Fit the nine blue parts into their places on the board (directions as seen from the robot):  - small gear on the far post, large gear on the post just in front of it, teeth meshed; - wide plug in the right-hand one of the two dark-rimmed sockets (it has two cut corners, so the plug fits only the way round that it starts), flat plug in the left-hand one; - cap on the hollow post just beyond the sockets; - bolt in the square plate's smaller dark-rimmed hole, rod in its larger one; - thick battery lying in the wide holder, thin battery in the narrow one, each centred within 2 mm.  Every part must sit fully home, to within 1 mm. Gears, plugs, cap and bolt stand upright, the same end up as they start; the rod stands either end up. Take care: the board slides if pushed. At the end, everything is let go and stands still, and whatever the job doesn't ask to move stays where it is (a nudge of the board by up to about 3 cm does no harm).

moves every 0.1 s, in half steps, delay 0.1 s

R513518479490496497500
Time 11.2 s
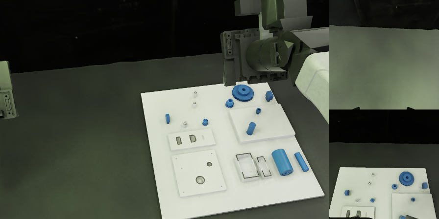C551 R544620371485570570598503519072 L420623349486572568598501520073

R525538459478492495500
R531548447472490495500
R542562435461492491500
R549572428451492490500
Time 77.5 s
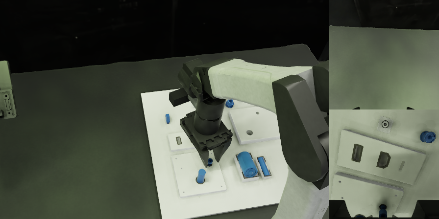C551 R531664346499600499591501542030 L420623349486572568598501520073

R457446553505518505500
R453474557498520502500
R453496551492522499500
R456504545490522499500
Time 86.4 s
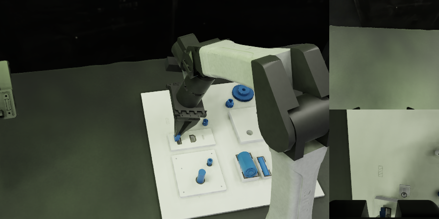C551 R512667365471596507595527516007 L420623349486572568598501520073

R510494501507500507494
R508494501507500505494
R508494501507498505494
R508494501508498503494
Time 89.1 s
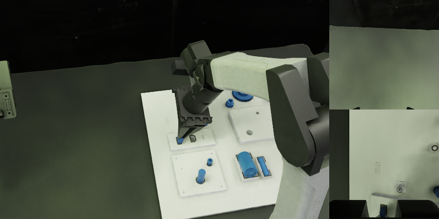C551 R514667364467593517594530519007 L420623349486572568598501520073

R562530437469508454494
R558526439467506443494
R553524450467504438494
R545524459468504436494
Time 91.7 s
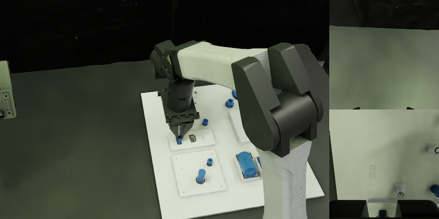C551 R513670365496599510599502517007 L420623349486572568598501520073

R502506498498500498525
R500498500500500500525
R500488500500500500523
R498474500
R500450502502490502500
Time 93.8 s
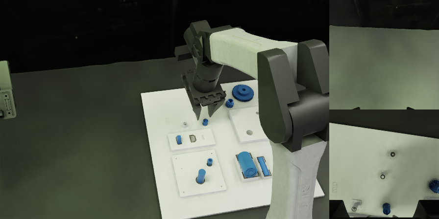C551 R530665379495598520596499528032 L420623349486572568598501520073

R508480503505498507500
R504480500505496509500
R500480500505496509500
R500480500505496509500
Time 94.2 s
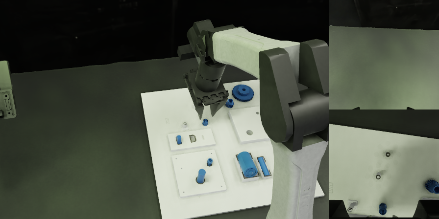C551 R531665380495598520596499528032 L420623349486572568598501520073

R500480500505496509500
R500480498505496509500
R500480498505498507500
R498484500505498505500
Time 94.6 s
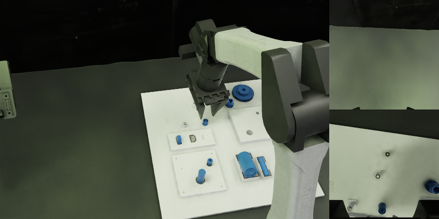C551 R532664379493598521596501529032 L420623349486572568598501520073

R496490501
hold
R498504498
R500504498
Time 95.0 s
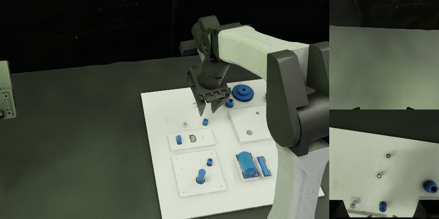C551 R531662380491597523595502530032 L420623349486572568598501520073

R500504498
R500504498
R500504498
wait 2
R497516508502500500500
R494526515506500501500
R492532519508500501500
R494526517
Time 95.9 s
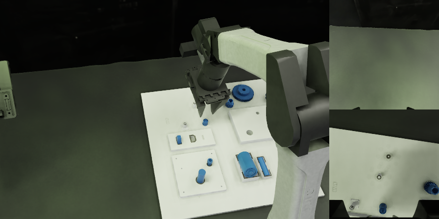C551 R531664380490596525595502530032 L420623349486572568598501520073

R497526510502500500500
R500528504
R503534494494500497500
R503534490492500497500
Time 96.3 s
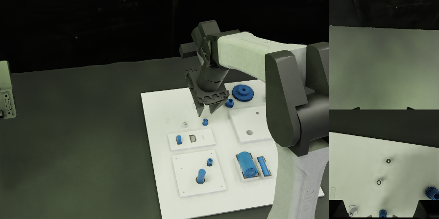C551 R531665382490596527595502530032 L420623349486572568598501520073

R503534492492500497500
R503538490490500497500
R503538490490500497500
R503532492492500497500
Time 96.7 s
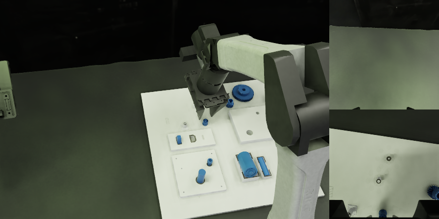C551 R531668381490596526595502530032 L420623349486572568598501520073

R503526494492500497500
R500522496494500497500
R500522498494500497500
R500520498494500497500
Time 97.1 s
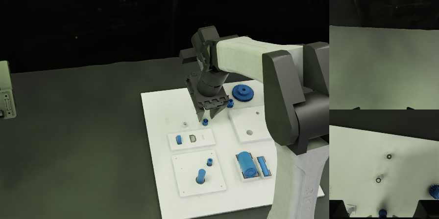C551 R531669380490596525595502530032 L420623349486572568598501520073

R500518498
R500508500
hold
R500496502
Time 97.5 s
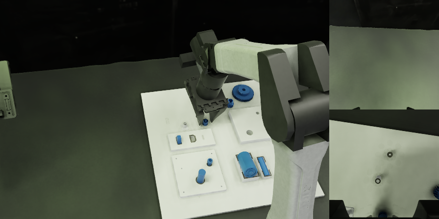C551 R531671379491597522595502530032 L420623349486572568598501520073

R500496502
R500496502
R498496502
R498496502
R498496502
R498496502
R498498502
R498496502
R498496502
R498498502
R498498502
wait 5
R500498502502500500474
R500498502500500500474
R500498502500500500486
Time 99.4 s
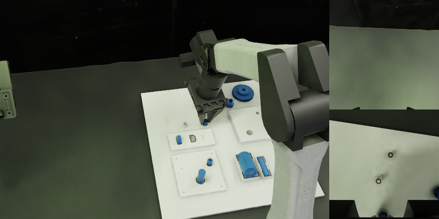C551 R531671379491597522595502530010 L420623349486572568598501520073

hold
hold
R502502496
R502502496
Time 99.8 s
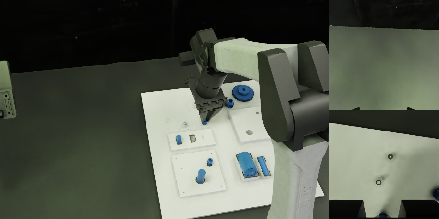C551 R531671380491597523595502530010 L420623349486572568598501520073

R502502496
R502502496
hold
R505494478490500497490
R509484461481498494490
R511476443471498490490
R512470433467496488490
R489462444463490487490
R465456455460486485490
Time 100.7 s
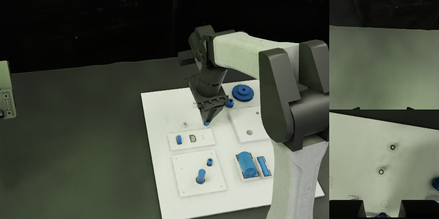C551 R531667376493599514595502531010 L420623349486572568598501520073

R450468484471484488490
R452486494481486492490
R480502483483492492490
R489508491487496494490
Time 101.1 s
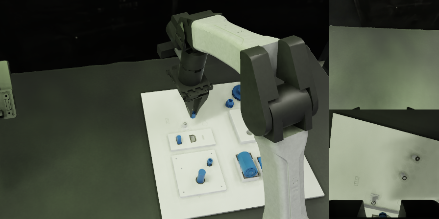C551 R521661378495600507592502540010 L420623349486572568598501520073

R488506499489496495490
R481504506492496497490
R477504505494496497490
R489506495494496497490
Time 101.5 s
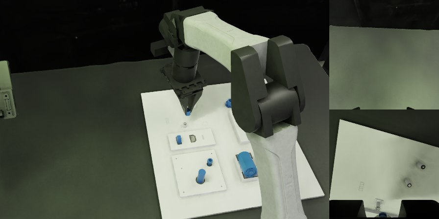C551 R518661380495600506591502541010 L420623349486572568598501520073

R498514488491498495490
R504520482489498495490
R504526482487500494490
R504528482489498495490
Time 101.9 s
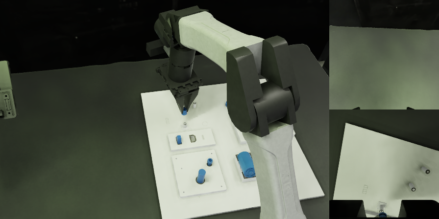C551 R516662380495600505591502542010 L420623349486572568598501520073

R502528480489498495490
R502526482489498495490
R502522482489498495490
R504522484491500495490
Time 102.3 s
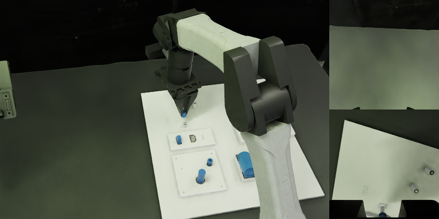C551 R516663380496600504590502543010 L420623349486572568598501520073

R506516485490500497490
R506510487492500497490
R506510487492500497490
R506510487492500497490
R506510487492500497490
R505510489494500497490
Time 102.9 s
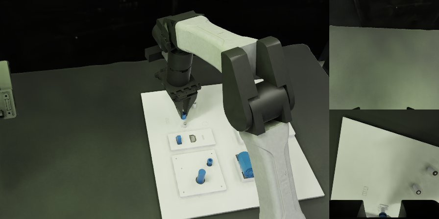C551 R516665379497600501590502543010 L420623349486572568598501520073

R503506490
R503504494
R503504494
R503504494
R502502496
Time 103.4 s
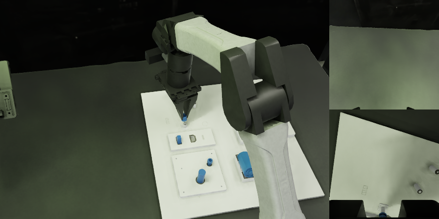C551 R517666378498600500590502543010 L420623349486572568598501520073

hold
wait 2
R500504500
R500510500500500500490
R500512500
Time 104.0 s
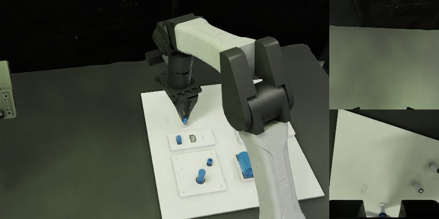C551 R517666377499600498590502543010 L420623349486572568598501520073

R498510504500500500490
R498508504
R500510502500500500490
R500510496498500498490
R503512492496500498490
R506514487494500497490
R508516481490500497490
R509516479494500497490
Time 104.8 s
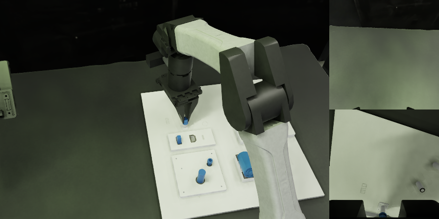C551 R517667377499600498590502543010 L420623349486572568598501520073

R509512479500500500490
R508512481509500505490
R508510483519500508490
R506510487523500511490
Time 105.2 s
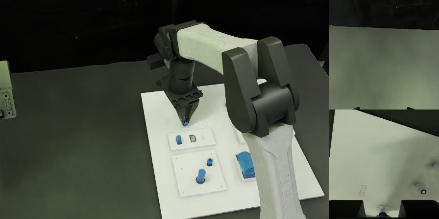C551 R517669377496600504590502543011 L420623349486572568598501520073

R505510491525500511490
R503510492517500508490
R503512494513500506490
R503514492
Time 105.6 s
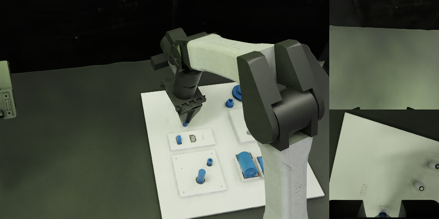C551 R517669376490598518590502543011 L420623349486572568598501520073

R503518490
R503518490
R503516490
R503516490
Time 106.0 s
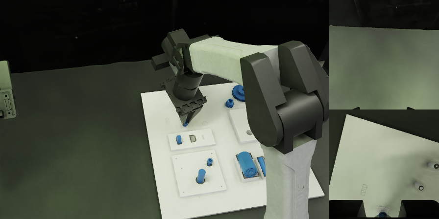C551 R517669376488597520590502543011 L420623349486572568598501520073

R503518490
R503516490
R503516490
R503516490
R503518490
R502508496498500500522
R502498500500500500522
R500488500500500500520
R500476504
R505454489494496497500
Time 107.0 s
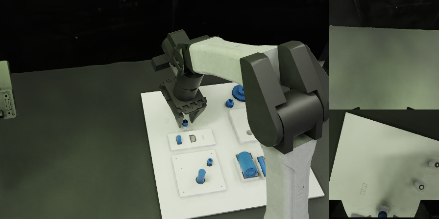C551 R518669376489598519590502543032 L420623349486572568598501520073

R511430477491492495500
R527410509498494498500
R546400538508496503500
R568422553510502503500
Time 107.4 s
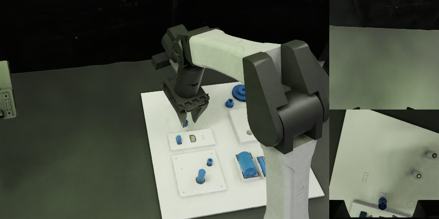C551 R520662374492599514589501545031 L420623349486572568598501520073

R586446551508508503500
R591466544504508500500
R557474529
R550478532504500502500
